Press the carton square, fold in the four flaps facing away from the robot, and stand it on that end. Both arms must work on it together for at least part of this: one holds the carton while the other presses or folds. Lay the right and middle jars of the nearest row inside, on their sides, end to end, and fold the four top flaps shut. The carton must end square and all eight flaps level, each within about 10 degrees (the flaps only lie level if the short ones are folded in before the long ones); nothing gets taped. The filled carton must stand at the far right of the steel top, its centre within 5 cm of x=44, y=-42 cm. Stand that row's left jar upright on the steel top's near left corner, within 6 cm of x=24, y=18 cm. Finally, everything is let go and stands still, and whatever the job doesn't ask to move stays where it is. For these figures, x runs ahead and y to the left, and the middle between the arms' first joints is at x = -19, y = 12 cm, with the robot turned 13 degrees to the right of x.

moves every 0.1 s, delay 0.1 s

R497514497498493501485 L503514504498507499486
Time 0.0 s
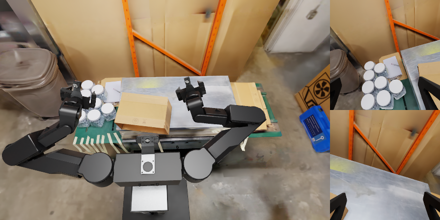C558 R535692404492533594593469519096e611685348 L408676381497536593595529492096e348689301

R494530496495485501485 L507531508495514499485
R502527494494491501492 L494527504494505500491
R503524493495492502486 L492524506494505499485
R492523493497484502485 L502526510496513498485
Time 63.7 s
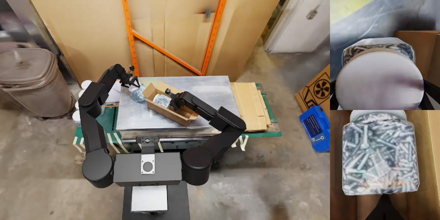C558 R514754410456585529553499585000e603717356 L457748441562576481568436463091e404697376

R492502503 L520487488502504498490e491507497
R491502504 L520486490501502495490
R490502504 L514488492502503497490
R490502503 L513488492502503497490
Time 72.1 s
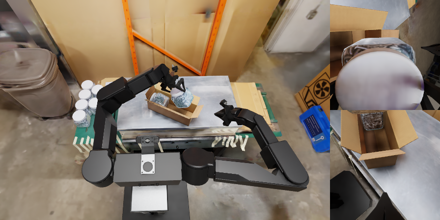C558 R576724376441567546561499579000e626676284 L524709404561577481568436464091e428688381

L503479497504502496490
L502482498503502498490
L501488498
L501494499
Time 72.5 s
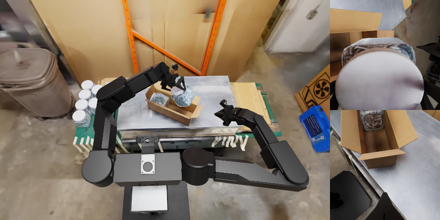C558 R576724376441567546561499579000e626676284 L525705404563576482567436462091e428687381

hold
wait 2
L501514501500499500490
L503529503500497500490
L502532501
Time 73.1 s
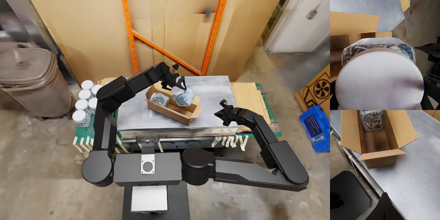C558 R576724376441567546561499579000e626676284 L526709405564575484566435463091e428690382

L501537499
L502537498
L501532499
L500537497
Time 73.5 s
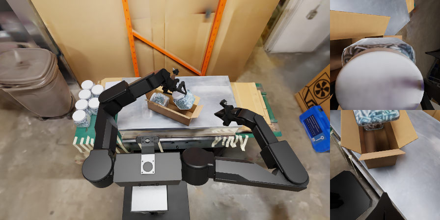C558 R576724376441567546561499579000e626676284 L527720404564575484567435464091e428697382

L501538497
L500532497
L501534495
L503534496
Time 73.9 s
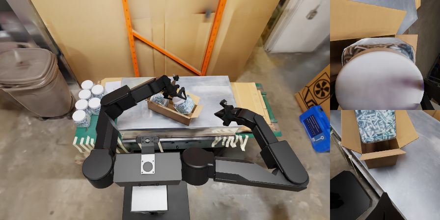C558 R576724376441567546561499579000e626676284 L528730404564575484567435463091e428704382

L502526496
L503527493e503519498
L505524494
L506522493
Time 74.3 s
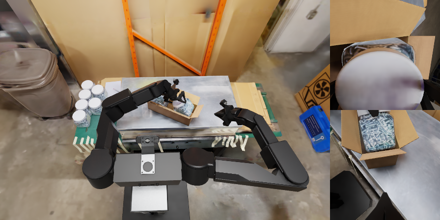C558 R576724376441567546561499579000e626676284 L529740405563576486568437463091e429710381

L506519492
L504517495
L503517496
L502514496
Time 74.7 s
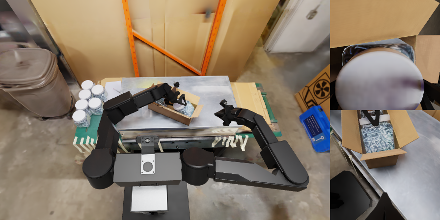C558 R576724376441567546561499579000e626676284 L530744403564575484567435463091e429713380

L502513497
L502512497
L502514497
L501516496
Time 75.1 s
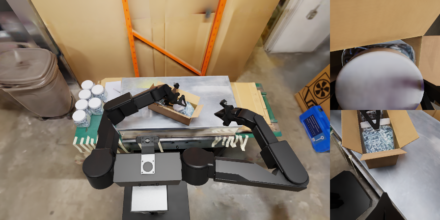C558 R576724376441567546561499579000e626676284 L530747403564575485567435463091e429715380

L501515496
L501511497
L501510497
L501510497
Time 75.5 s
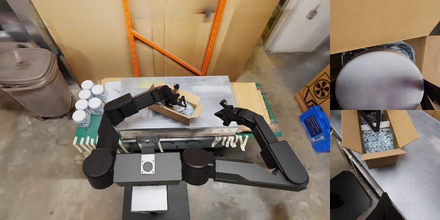C558 R576724376441567546561499579000e626676284 L530748403564575484567435463091e429716380

L501510497
L501509497
L501509497
L501509497
L501509497
L501508496
L501507496
L501504497
L501504498
L501503498
L501503498500500500514
L501502498500500500511
L500502498499500500509
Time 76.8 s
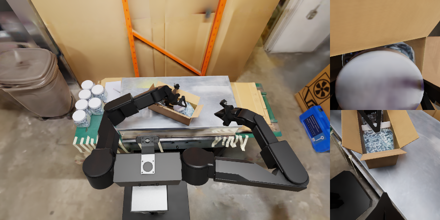C558 R576724376441567546561499579000e626676284 L532748403565575485566435462098e430716380

L495504501
L494504503
L494503503
L496501502
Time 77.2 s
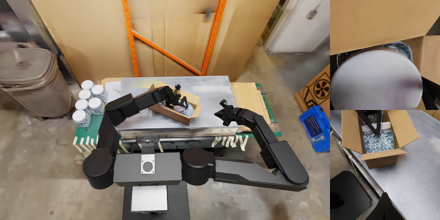C558 R576724376441567546561499579000e626676284 L532748402565575484566435462099e431716380

L491505506503498507500
L484508511506497513500
L480501512509499517500
L477496513510498519500
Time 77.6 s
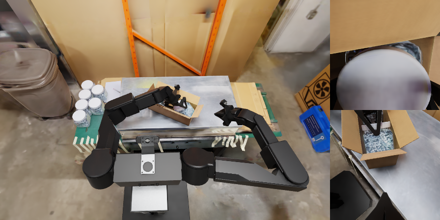C558 R576724376441567546561499579000e626676284 L528749404555583489574446460101e431711381

L477494513509498520500
L479490511509499519500
L487485509507499511500
L494478506504500503500
